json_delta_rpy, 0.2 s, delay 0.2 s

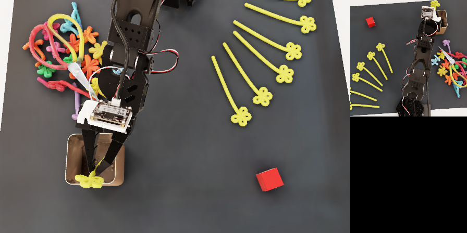R 353 -85 113, 88 -22 -41, -20 -97 11, 3. Camera 385 14 561, -24 -1 -97, -4 100 0

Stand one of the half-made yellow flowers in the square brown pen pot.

{"arm": {"position": {"x": -0.1, "y": 0.6, "z": -1.2}, "grip": 0.01}}
